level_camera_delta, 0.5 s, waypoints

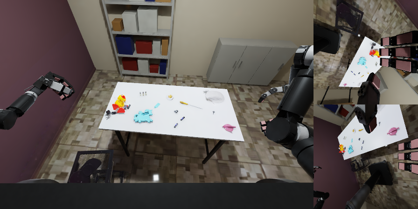R 564 577 449, 12 77 62, -23 63 -74, 103, tips -35 86 166, 28 196 216, 26 224 193, 25 241 161. L -479 537 531, 75 4 66, 46 -73 -49, 50, tips -24 -98 157, -28 -149 163, -34 -170 139, -32 -188 111. Base. Camera 1019, 0 77 64, 100 0 0

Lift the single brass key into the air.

R500500500500499499499t500500500i500500500m500500500r500500500 L500500500500500500499t500500500i500500500m500500500r500500500 B524498504
